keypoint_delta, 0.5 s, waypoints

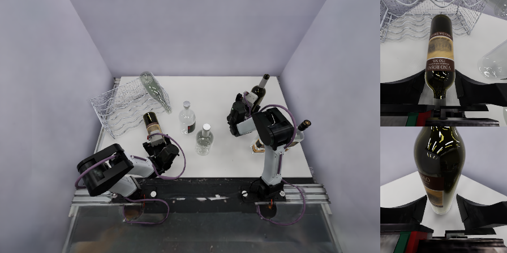R 348 760 581, 71 2 70, 70 -5 -71, 84. L -170 813 376, -34 25 91, 93 -7 37, 75. Camera 853, 0 87 50, 100 0 0

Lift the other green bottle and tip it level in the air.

R510499513499496501500502501 L506500520450508482529499508
